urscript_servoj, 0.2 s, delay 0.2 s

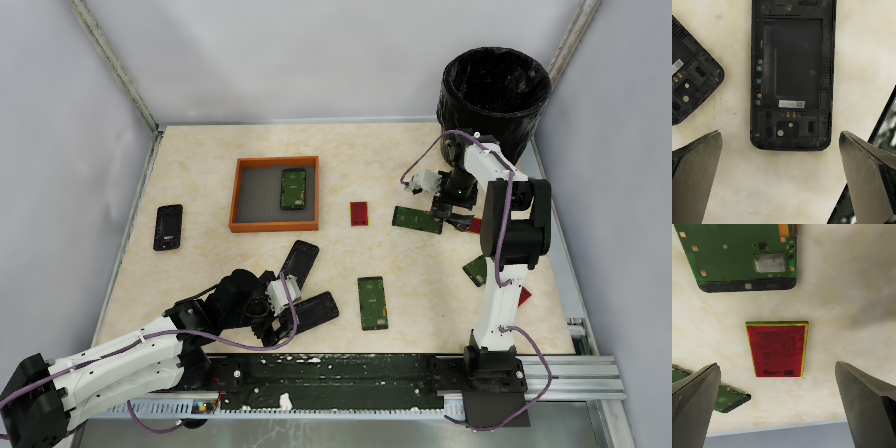R joints 2 120 92 -60 -1 -73, 393 -325 43, 0 4 -100, 96 -27 -1, 85. L joints -50 44 15 -16 10 11, 126 120 53, 31 -65 -69, -90 -43 -1, 86. Camera -154 -39 966, 49 4 -87, 1 -100 -4
servoj([0.0307, 2.1019, 1.6066, -1.0523, -0.0242, -1.2781]) # right
rq_move(2) # right
servoj([-0.8745, 0.7623, 0.2534, -0.2723, 0.1771, 0.1949]) # left
rq_move(1) # left

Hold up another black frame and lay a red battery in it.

rq_move(0) # right
servoj([-0.8756, 0.7591, 0.2497, -0.2742, 0.1842, 0.1943]) # left
rq_move(0) # left
